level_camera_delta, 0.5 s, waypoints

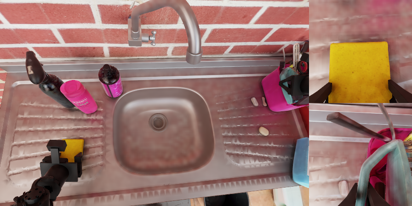R 541 538 274, -5 87 48, 99 0 10, 11. L -227 647 15, 1 82 57, 100 0 -2, 63. Camera 662, 9 94 31, 100 -10 0

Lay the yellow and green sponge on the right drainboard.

R500500500500500500493 L507487505500500500493
